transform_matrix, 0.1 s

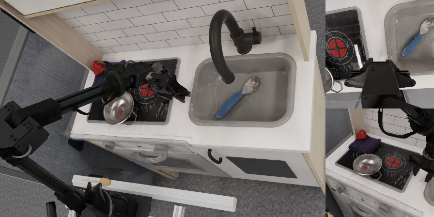R 298 -106 110, 12 6 -99, -11 -99 -7, 31. Camera 11 -500 764, 31 52 -80, 21 -86 -47
matrix: 0.987 -0.110 0.119 0.298 -0.117 -0.991 0.061 -0.106 0.111 -0.074 -0.991 0.110; gripper: 0.031

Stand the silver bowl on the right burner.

matrix: 0.995 0.062 0.085 0.296 0.050 -0.990 0.128 -0.071 0.092 -0.123 -0.988 0.117; gripper: 0.030
